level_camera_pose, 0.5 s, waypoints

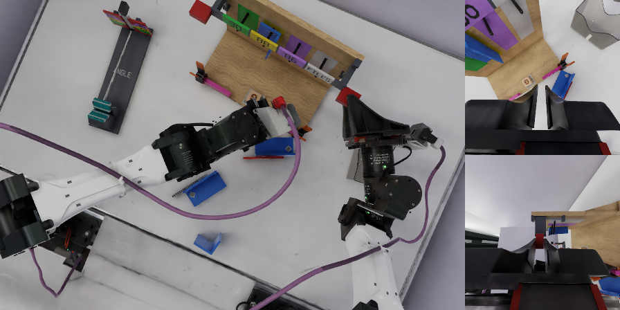R 231 652 123, -8 0 100, -1 100 0, 18. L 67 732 103, 70 58 41, 44 9 -89, 19. Camera 865, 0 100 3, 100 0 0
R558663281492500600499600500018 L517683276570558541544509411019

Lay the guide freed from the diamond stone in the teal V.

L517695259544590497503495400034
